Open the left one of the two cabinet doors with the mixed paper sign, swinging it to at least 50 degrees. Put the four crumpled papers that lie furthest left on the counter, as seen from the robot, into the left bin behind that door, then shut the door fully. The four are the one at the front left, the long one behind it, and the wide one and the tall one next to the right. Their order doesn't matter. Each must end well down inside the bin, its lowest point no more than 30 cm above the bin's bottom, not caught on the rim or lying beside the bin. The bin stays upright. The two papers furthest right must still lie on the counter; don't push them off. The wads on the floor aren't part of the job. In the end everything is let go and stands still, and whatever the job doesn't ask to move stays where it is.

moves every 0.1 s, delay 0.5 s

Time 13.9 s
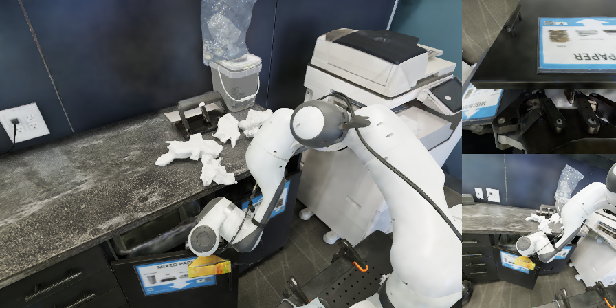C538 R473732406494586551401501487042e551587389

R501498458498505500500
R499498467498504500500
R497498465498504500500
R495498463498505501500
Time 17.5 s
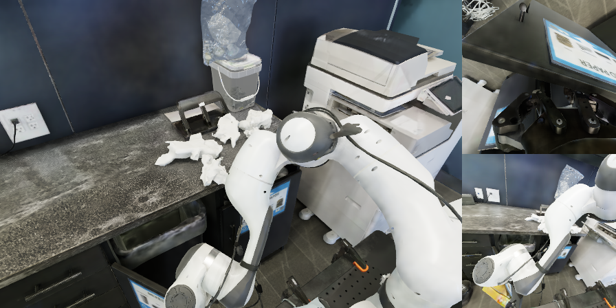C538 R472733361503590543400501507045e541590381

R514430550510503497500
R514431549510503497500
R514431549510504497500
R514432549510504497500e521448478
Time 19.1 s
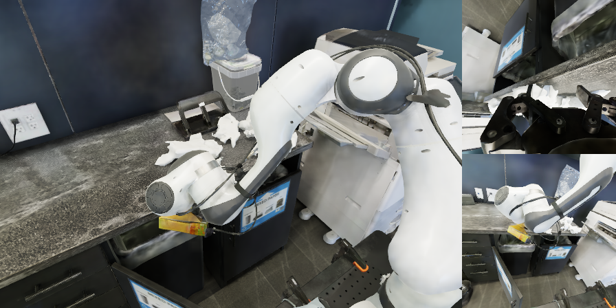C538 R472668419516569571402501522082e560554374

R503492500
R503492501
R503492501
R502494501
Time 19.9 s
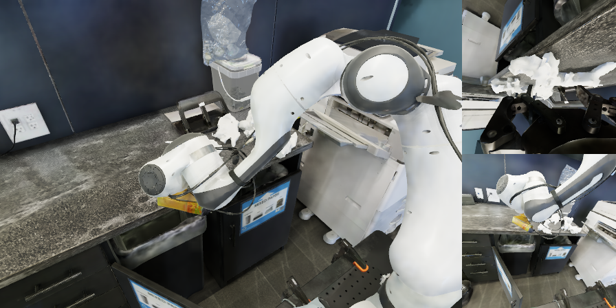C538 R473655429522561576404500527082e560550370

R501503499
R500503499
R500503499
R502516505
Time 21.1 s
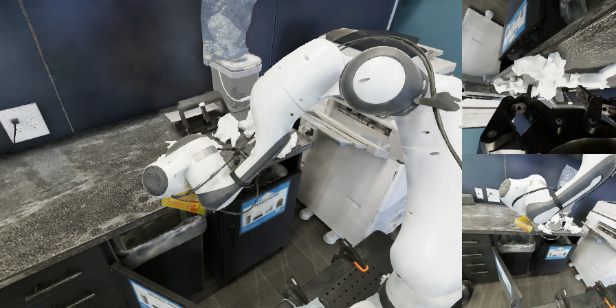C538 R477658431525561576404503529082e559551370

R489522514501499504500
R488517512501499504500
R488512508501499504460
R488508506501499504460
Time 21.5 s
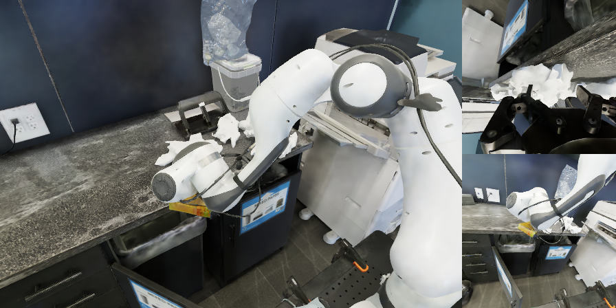C538 R480669437525560576404504529082e558556374

R488507505502499504460
R488506504502499503460
R489506504502499503460
R489506504501499503460
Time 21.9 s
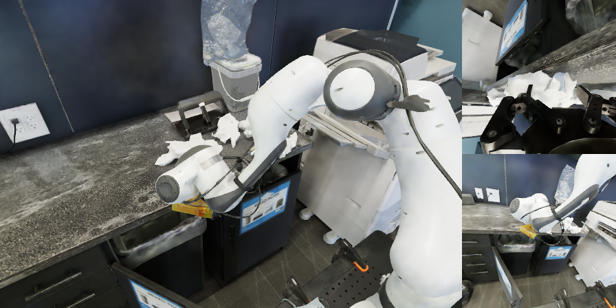C538 R480673440525561575404504529081e557559377

R491506504501499503460
R494505503500499502467
R497504501500499501474
R498504500499500501478
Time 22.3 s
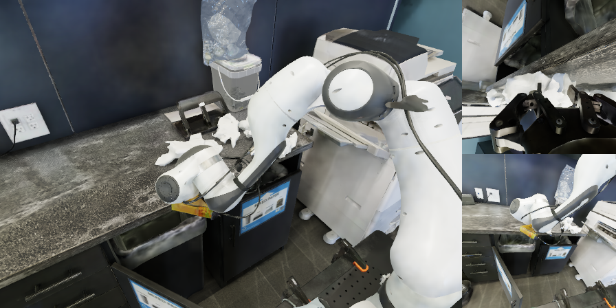C538 R480673440524560576404503529042e557559377

R499504499499500501478
R499504499499500501478
R499504498
R500503498
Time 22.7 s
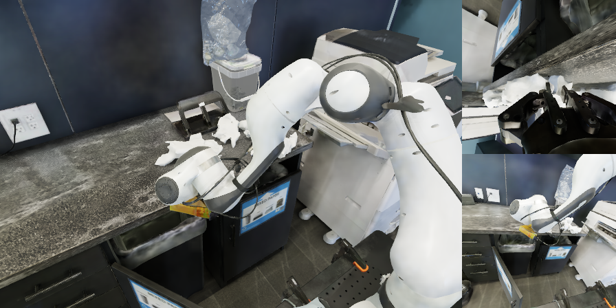C538 R478674441523560577404501528022e556561378

R500503498
R500503498
R500491498
R500479498
R500472498
R503464498
R507467498e509477485
R510473497499500497490e508480486
R511480497499500496490
R513484497500500496490
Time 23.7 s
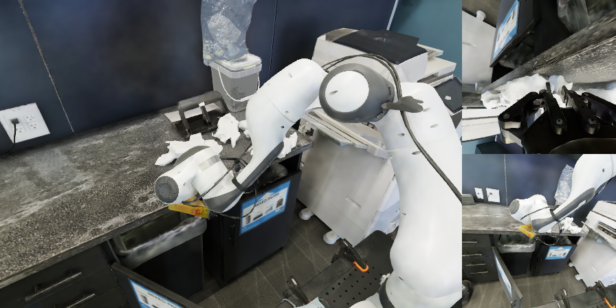C538 R476673442521560577404499528022e556560378

R514487497500501496490
R513487496500501496490
R512486497500500496490
R509488497
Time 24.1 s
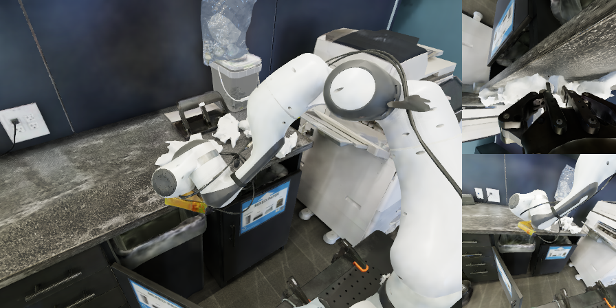C538 R474668442520561577404497527022e557558376

R507491499
R504496499
R502501500
R500503501
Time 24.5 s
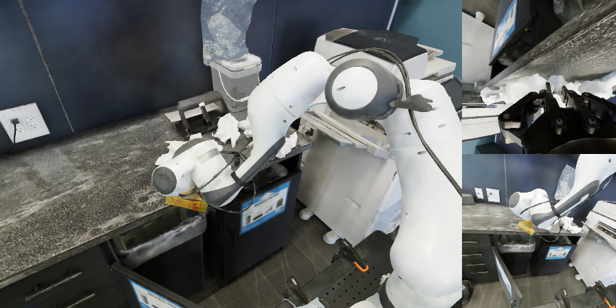C538 R476667441521561576404499528022e558557375

R499503501
R499502501
R498502501
R498502501
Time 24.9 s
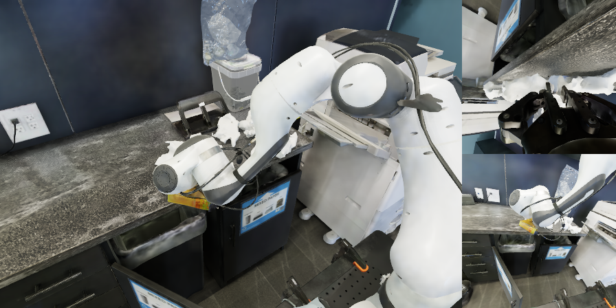C538 R477664441522560577404500527022e559554373

R498502501
R498502501
R498502501
R498502500
R501502486
R504502471
R509501458501500500490
R510499463
R513498460503500500490
R516497459504500500490
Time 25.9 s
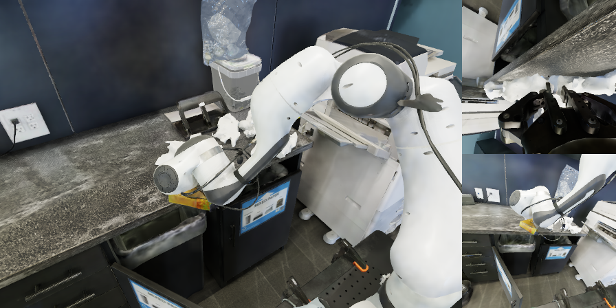C538 R478665441522560577404501527022e559554373

R517497453504500500490
R515494462504500500490
R514498462505500500490
R514502463504500500490
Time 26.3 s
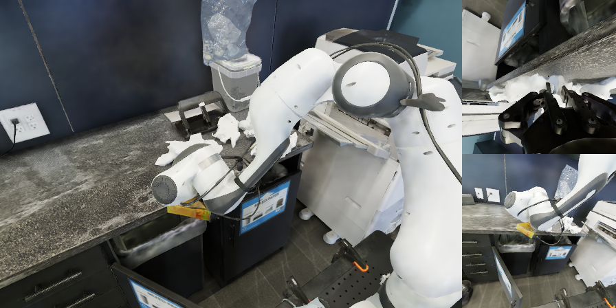C538 R478667430522562576403502526022e558553372

R514508458504500500490
R512505467504500500490e493491482
R507512469503500501490e489498486
R504519472502499501490
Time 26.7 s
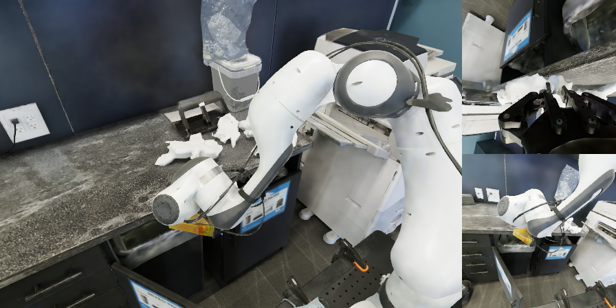C538 R480669420522561576403503525022e557552370

R502527471
R502523478
R498529481501500500490
R493533484500499500490
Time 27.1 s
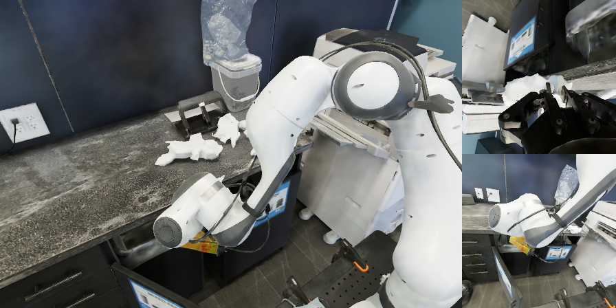C538 R482673409521560577403504524022e555552368

R488539485500498500490
R487532490
R482534493501497501490
R477536497501496501490
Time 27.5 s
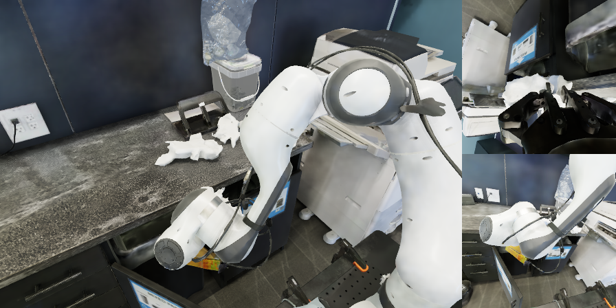C538 R483680401521560577403504523022e551554367

R473539499501495501490
R467539505502494501490
R461537512502492500490
R457534517503490500490
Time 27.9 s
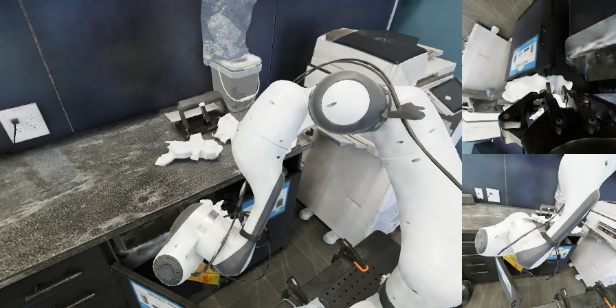C538 R482690396521562576403507521022e546561368

R465524514502492499490e481526495
R464519518502490499490
R460515521502488500490
R454513527503486500490
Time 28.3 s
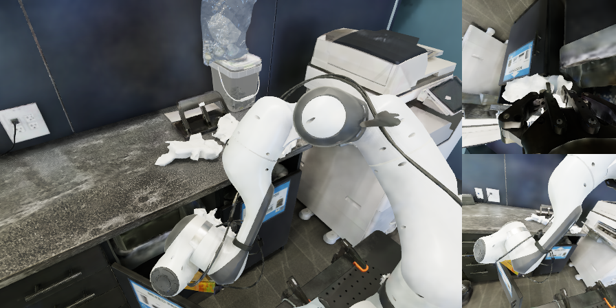C538 R475701396517562576402507516022e540570370

R462511522502489500490
R462512522503489500490
R459513523503488501490
R454514526504487501490
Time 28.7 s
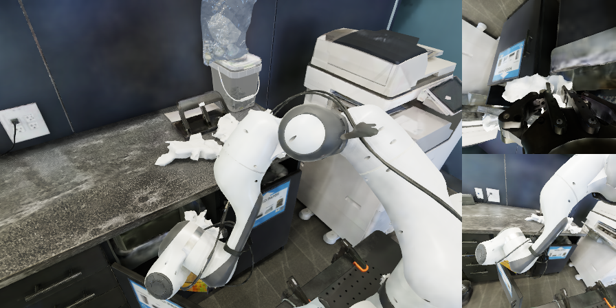C538 R468706400514560578401509511021e536578370

R462512521503489501490
R461514521503489501490
R459515522503488501490
R454516525504487502490
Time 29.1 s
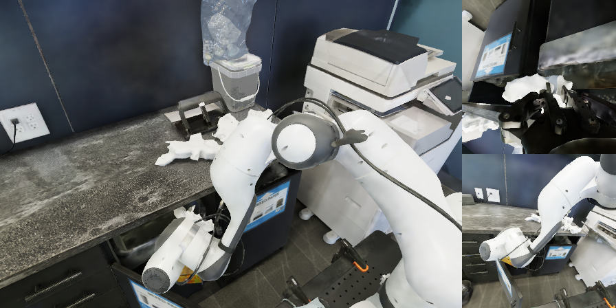C538 R457709408506558581400509501021e534583370

R462514519503489502490
R461517519504489502490
R458518520504489503490
R455519521504488503490
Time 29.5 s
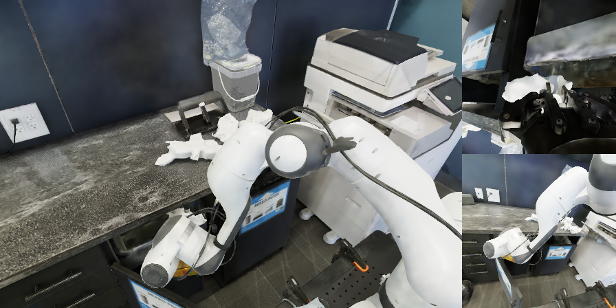C538 R448712415499556583401509492021e532589371

R464515516503490503490
R467515514503491502490
R469514511503492502490e491528489
R469512510503492503490
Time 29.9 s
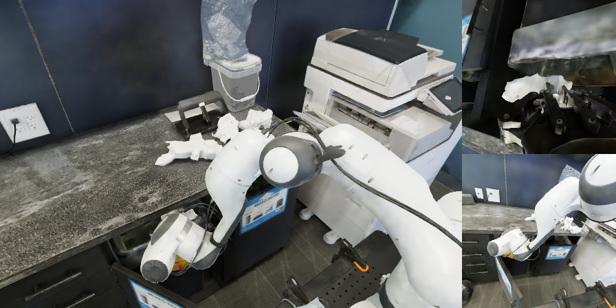C538 R439715422491553584401507485021e530596371

R470511509503492503490
R474509506502493502490
R478508505502493502490
R480507504502493502490
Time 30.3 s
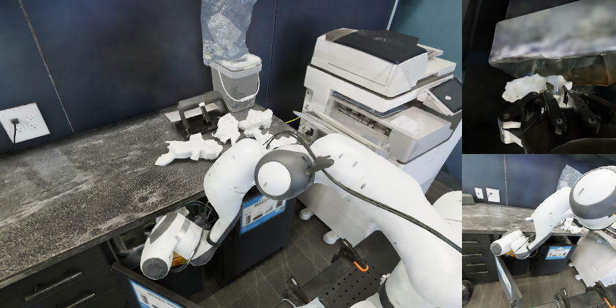C538 R433719427486551585402506480021e529603370

R481506503502493502490
R481506502502494501490
R481506502502494501490
R481506501502494501490
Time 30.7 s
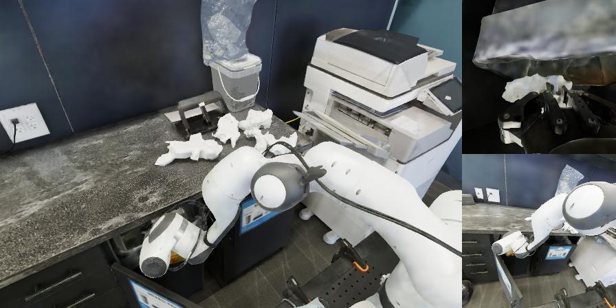C538 R428721431482550585403505477021e528609368

R484505500501494501540
R487504499501494501540
R489503498501495501540
R490502497501495501540
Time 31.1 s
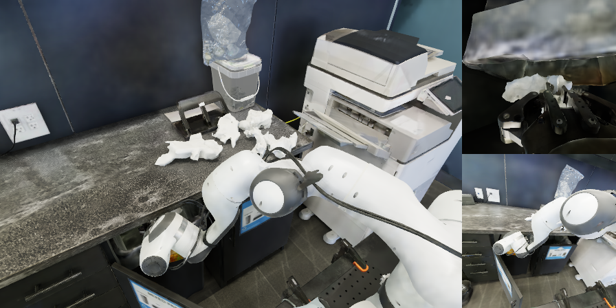C538 R425723433480549585403504475021e528613368

R490501497501495501533
R490501496501495501525
R492501497501496501516
R495501498501498501507
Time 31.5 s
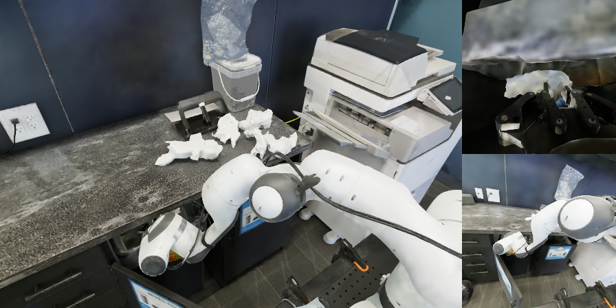C538 R424723433479549585404504474034e528615367

R497501499
hold
hold
hold
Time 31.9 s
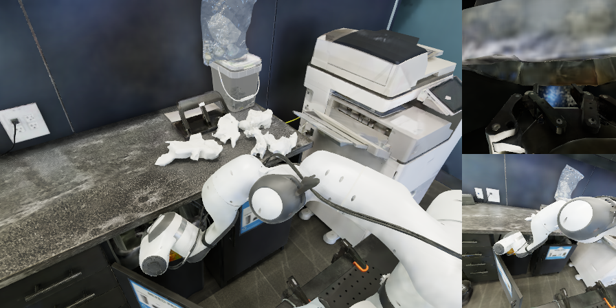C538 R422724433476548584404503471068e527616367

hold
hold
hold
hold
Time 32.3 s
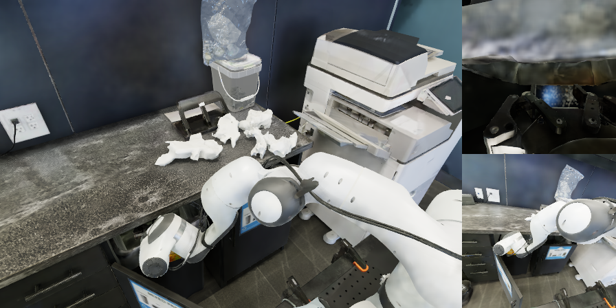C538 R421724432475548584405504470072e527617366

hold
hold
hold
R514494494500500500460
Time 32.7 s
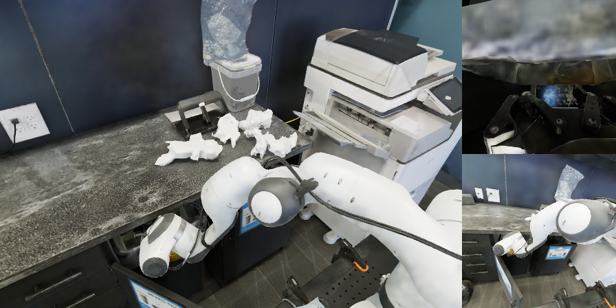C538 R421724433475547584405503470072e527617366

R526488489500500500460
R539481484500500499460
R539477487500500498460
R545470486501501498460
R550466485501501498460
R555464483501500498468
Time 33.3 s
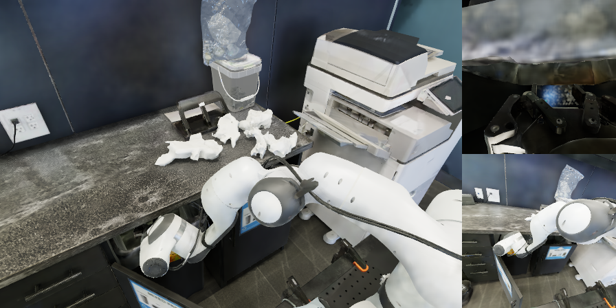C538 R421724432474547584405502470064e527616366

R549468484501500498477
R558460482501500498486
R567453480501500498495
R556459483
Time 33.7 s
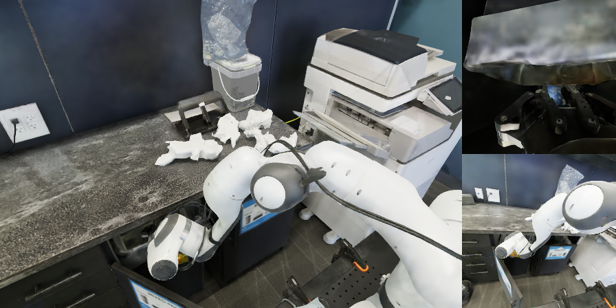C538 R428722428474548584405501470028e528606369

R562451483500499498500
R566445483
R554453486
R556444489499499499500
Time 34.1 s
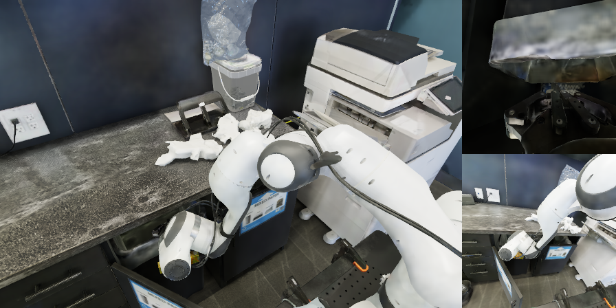C538 R440717424474549583405501470000e531592371

R556437492497498499500e551427492
R558430501494497498500e562423489
R547442502495497498500
R547439509495497497500
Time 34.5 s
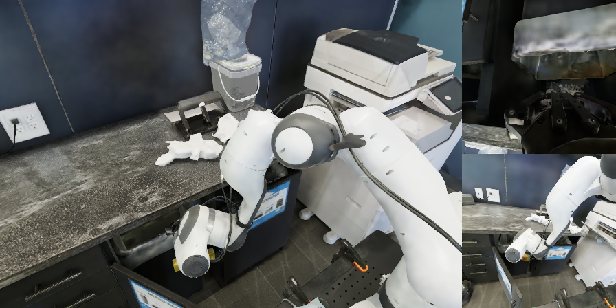C538 R455706421475551582405502470000e538575371

R541442521495497496500
R536441533494497496500
R529449541494498496500
R523459543495499495500
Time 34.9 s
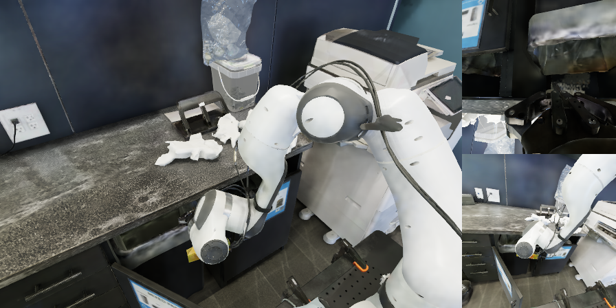C538 R467692423474555580405499470000e549560370

R516470540495500495500
R508481528496500496500
R503491529496500496500
R502498533496499497500
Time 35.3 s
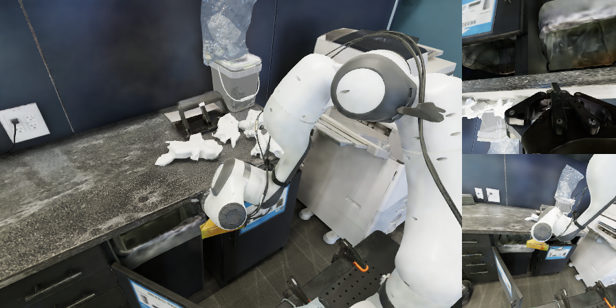C538 R475680431473559576405498469000e560549368

R501504539496499497500
R499509545496500497500
R497513547496500497500
R493514547496499497500
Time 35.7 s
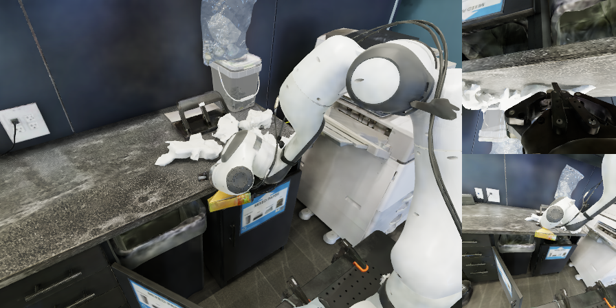C538 R480671444475563574405498469000e566546368

R492513537497499498500
R491510538497499498500
R490507540
R489504545
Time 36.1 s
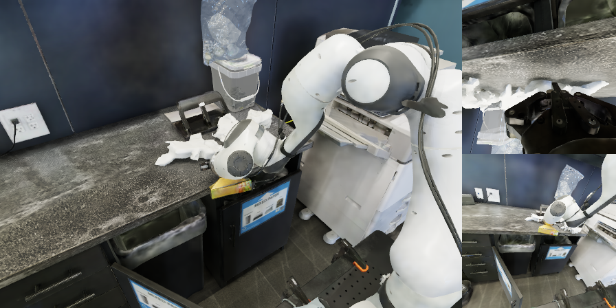C538 R481670455476565573405499470000e567548372

R491503535
R491504537
R491505539
R492504533
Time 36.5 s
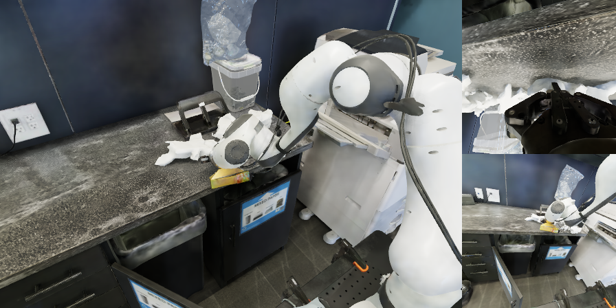C538 R480673468477566571405499470000e567555379

R492503532
R493504530
R490479524498502501500
R488455518498505503500
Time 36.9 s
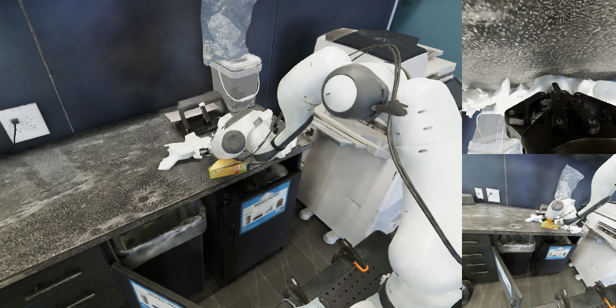C538 R479673479478566571405500470000e566561384

R485433511498507505540
R485420505498509505540
R489415501499511504540
R493416499499512503540
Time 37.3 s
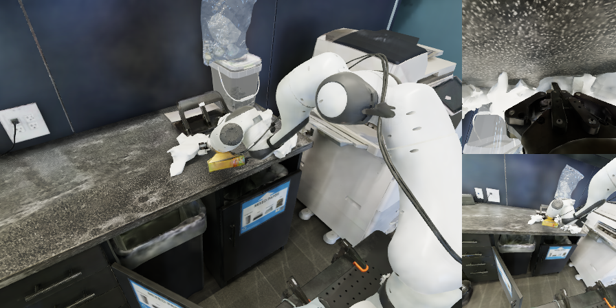C538 R478673490478567571404500471000e566566387

R493419495498513502540
R493422492498514502540
R490426487498515501540
R486429482498516501540
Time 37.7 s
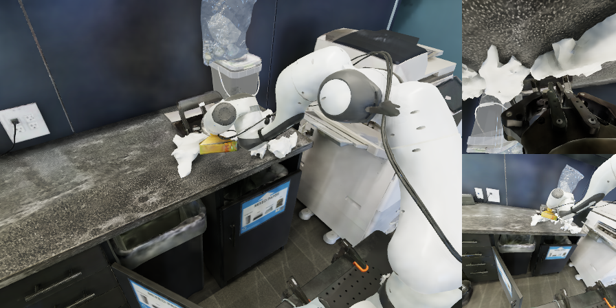C538 R472657494477566571403492477016e566564386

R483447474498515500533
R481464467499514498525
R482492462499512497517
R485512460499511496508
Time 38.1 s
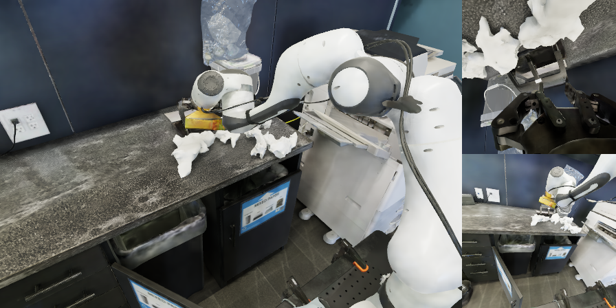C538 R466628495483564575402484491054e566556380

R489522463499510496500
R493530467500508495500
R496536470501506494500
R498540471501505493500
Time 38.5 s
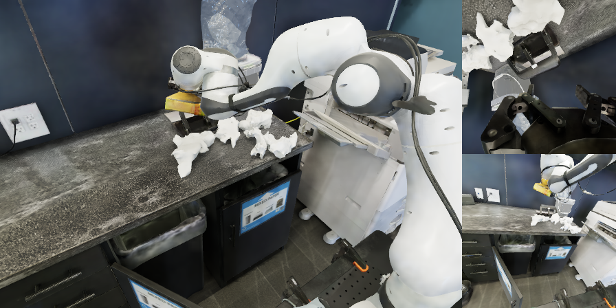C538 R459614489490563577402482502084e563553375

R501532477501504494500e486503491
R501531477501504494500e486503491
R500531475501504494500
R499535471501504493500
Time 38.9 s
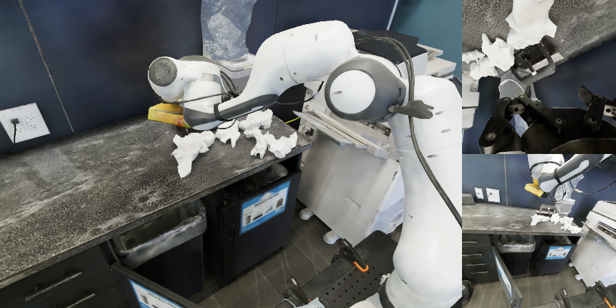C538 R453619478497564577402483510088e558554372

R500529476501503494500
R500531476502503494500
R500532475502503494500
R500534474502504493500
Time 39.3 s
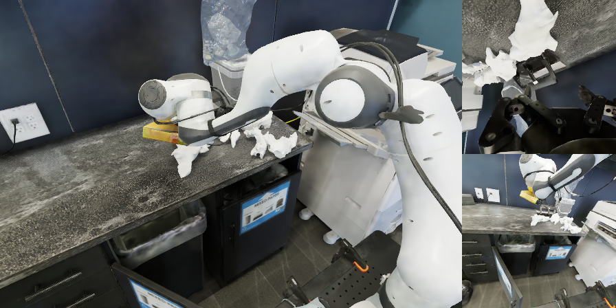C538 R450630472500563577402486512088e553556371

R500529476502503494500
R500526479502503494500
R501521483502503495500
R503518485502503495500
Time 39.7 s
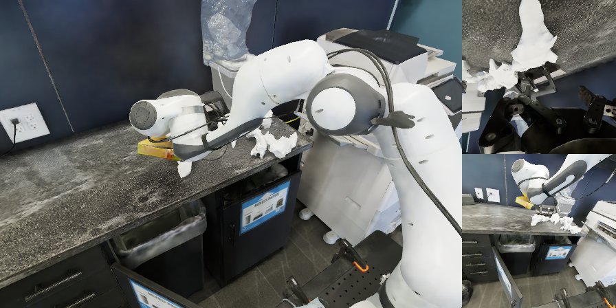C538 R447639464503563578401489513088e549559370

R502515487502503495500
R503512489501503496500
R502509491501503496500
R502507493501503496500
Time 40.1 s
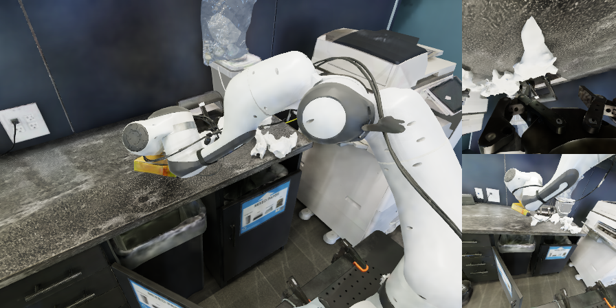C538 R445649458506562578401492514088e545562369

R503507494502503496500
R502507494502503496500
R502508493502503496500
R503506495501502497500
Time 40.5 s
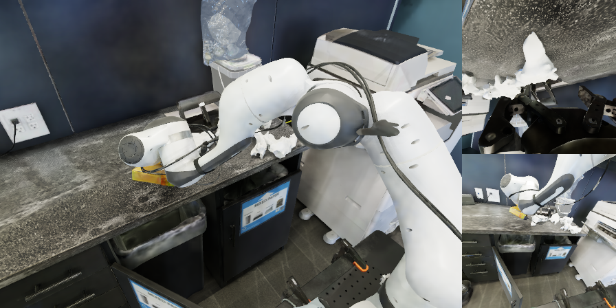C538 R444654454508562578401493515088e543564368

R503503496501502497500
R504500498501502497500
R504499499501502497500
R505499499501502497500
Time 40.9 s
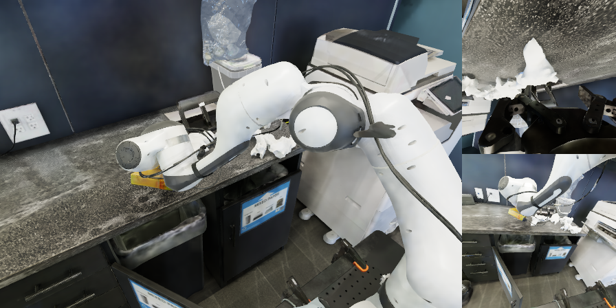C538 R444656452509562578401494516088e541566367

R505500498501502497500
R504500498501501497500
R502500498
hold
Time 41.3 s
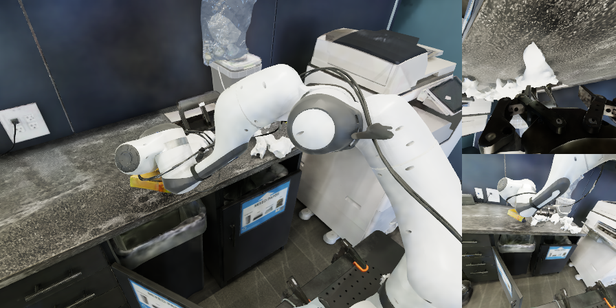C538 R443657452509562578402494516088e540566367

hold
hold
hold
R510504499500493499500
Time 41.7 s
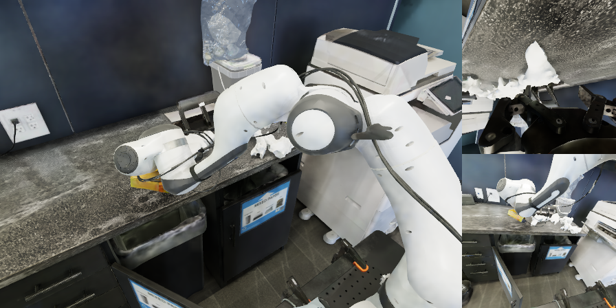C538 R444657451512561579402496518088e540567367

R519508497500486499500
R522522501499485500500
R524532506498487501500
R521535512498492502500
R515536515497496502500
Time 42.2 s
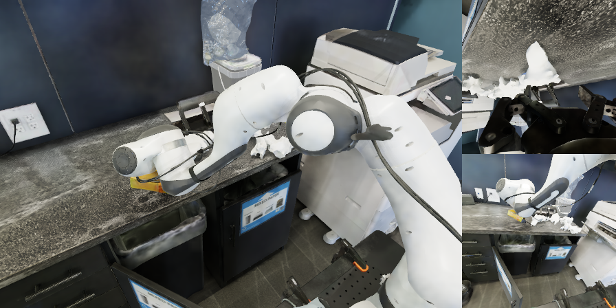C538 R444657451512560579402497517088e541566367

R507533516497498503500
R502532517497498503500
R497527517498498504500
R496523517498499504500
